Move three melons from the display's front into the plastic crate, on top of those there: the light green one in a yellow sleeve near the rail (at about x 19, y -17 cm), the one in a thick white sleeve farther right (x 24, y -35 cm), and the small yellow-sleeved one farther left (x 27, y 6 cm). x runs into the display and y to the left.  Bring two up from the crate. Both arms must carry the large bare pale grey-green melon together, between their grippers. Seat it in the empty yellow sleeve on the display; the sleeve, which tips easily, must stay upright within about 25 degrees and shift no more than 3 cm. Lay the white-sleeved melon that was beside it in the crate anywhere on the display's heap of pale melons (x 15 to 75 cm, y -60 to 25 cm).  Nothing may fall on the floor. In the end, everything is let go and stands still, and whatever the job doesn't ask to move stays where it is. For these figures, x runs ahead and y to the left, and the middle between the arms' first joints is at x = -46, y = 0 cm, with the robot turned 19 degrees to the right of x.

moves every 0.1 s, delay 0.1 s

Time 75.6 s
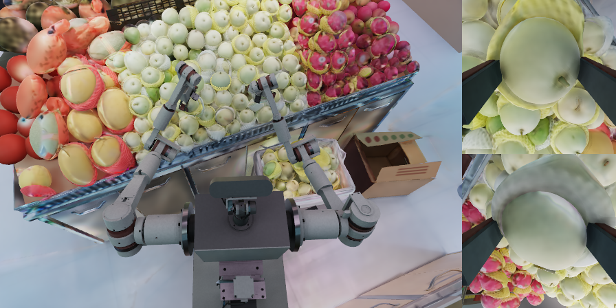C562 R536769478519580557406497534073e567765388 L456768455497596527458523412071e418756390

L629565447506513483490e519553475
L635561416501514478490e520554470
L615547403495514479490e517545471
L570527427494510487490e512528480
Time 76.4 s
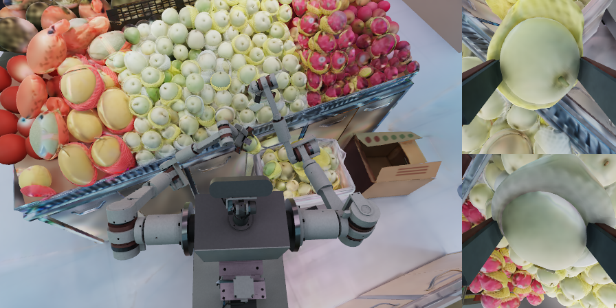C562 R536769478519580557406497534072e567765388 L520795418536590525450541424070e428780377

hold
L506506498499500499490e501504497
L521520493498501496490e504513489
L539537484496502493490e508524480
L553552474495503491490e511531471
L560557466495504489490e513535464
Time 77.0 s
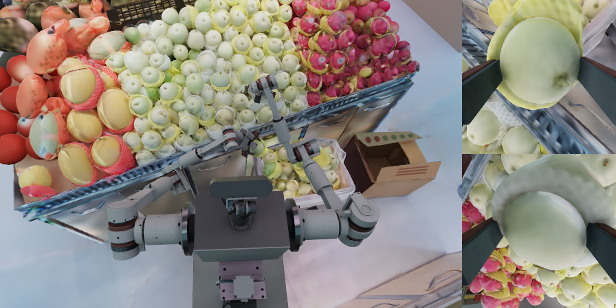C562 R536769478519580557406497534072e567765388 L536808415546586521453544423070e431787371

L561557458495505488490e514535460
L559553453496504489490e514531459
L551544453497503490490e513525463
L539531460497503492490e510518470
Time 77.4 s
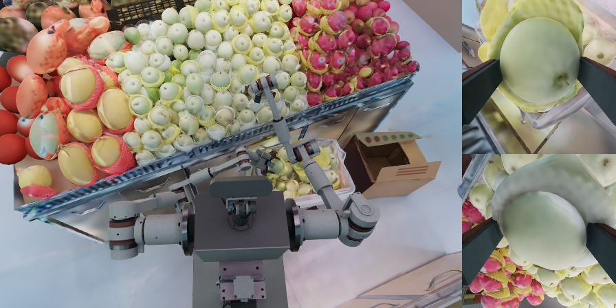C562 R536769478519580557406497534072e567765388 L562831397562577514457549424070e437799356

L522519475498502496490e507510481
L508506491e503504493
L501501498
hold
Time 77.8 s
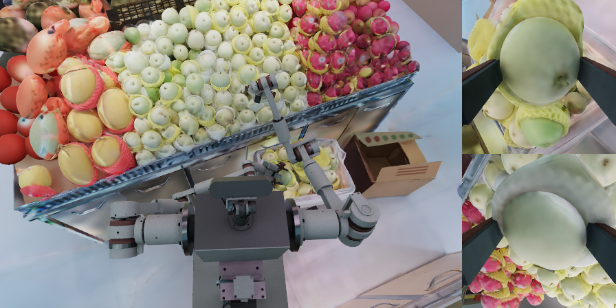C562 R536769478519580557406497534072e567766388 L568836391565575512457549424070e439803350

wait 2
R504507497499501502490e504505499
R516528486495504507490e514519494
R533553471490508512490e527536487
R547573454485513515490e539550478
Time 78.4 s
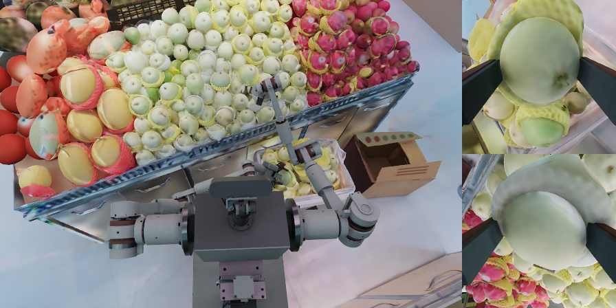C562 R543779472514585551409491540072e574774384 L568836391565575512457549424070e439803350

R557580438483516516490e548557468
R564581423483517515490e555561455
R568575410483517512490e558559444
R565564404484517508490e556550439
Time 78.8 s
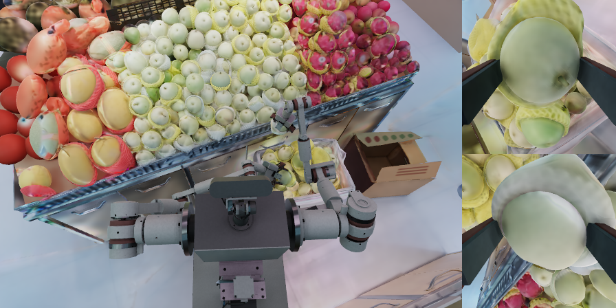C562 R570812440503597524425486565072e595796368 L568836391565575512457549424070e439803350

R559550405486515505490e553540437
R550536416488511502490e545528443
R539524433491508500490e534518455
R522512459495505499490e520509472
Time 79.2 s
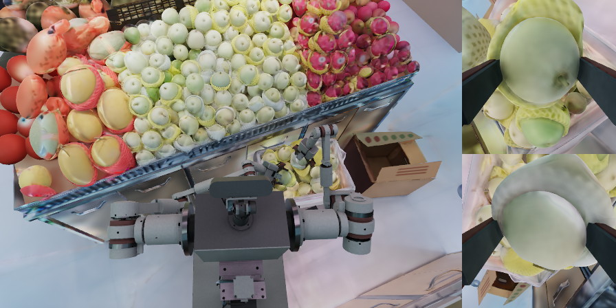C562 R592829404502600504439498579072e613809348 L568836391565575512457549424070e439803350

R509504485498502499490e508503490
R502501497
hold
hold
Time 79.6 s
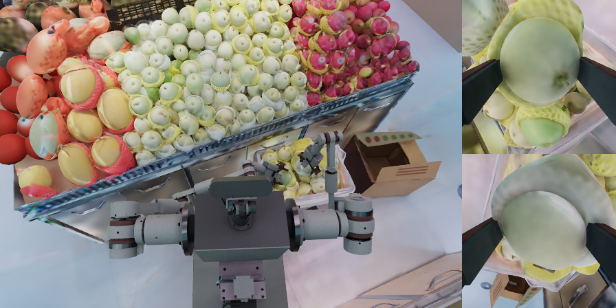C562 R594830401503600503440499580072e617811342 L568836391565575512457549424070e439803349

hold
R500506500 L501506500
R500512500 L502512500
R500514500 L502514500e509509480
R500514499 L501514501e511510476
R500513499 L503514498
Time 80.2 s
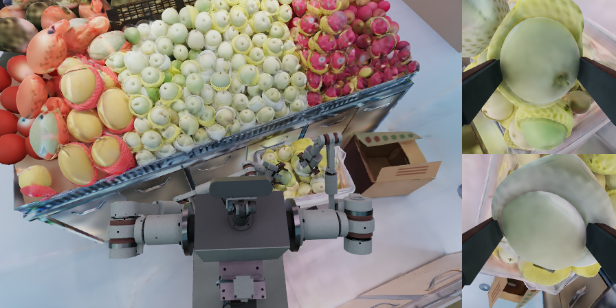C562 R594835402502600504440498580072e618812340 L568841391565575512457549424070e441805346

R500513499 L502515499
R500514499 L501514501
R500513499 L501512500e507505485
R500513499 L502513500e509505483
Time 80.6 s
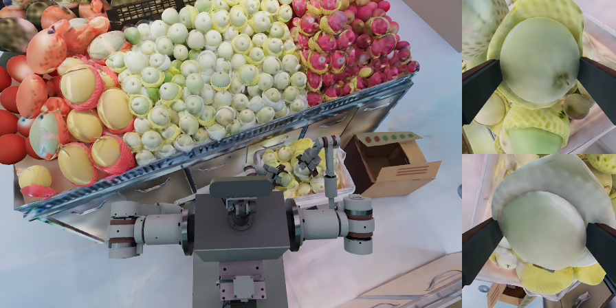C562 R594840402502600504440498580072e618814336 L569846393564575513457550425070e442807342

R500513499 L503514499
R500514499 L502514500
R499514500 L501514500
R500513499 L501514500
